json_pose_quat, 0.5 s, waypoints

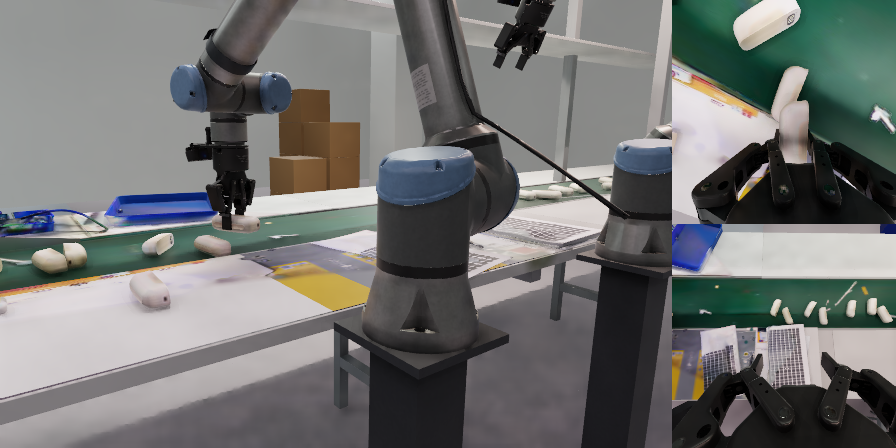R 376 -359 415, 45 0 -89, 2 -100 1, 87. L 541 329 67, -1 0 -100, 48 -88 -1, 39. Camera -425 738 275, 80 -56 -20, -58 -82 0
{"right": {"position": [0.376, -0.359, 0.415], "rotation": [0.004, 0.973, 0.011, 0.232], "gripper": 0.087}, "left": {"position": [0.541, 0.329, 0.067], "rotation": [0.003, -0.968, -0.250, 0.002], "gripper": 0.039}}

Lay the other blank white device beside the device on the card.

{"right": {"gripper": 0.088}, "left": {"position": [0.401, 0.479, 0.070], "rotation": [0.003, -0.998, -0.064, 0.002], "gripper": 0.000}}
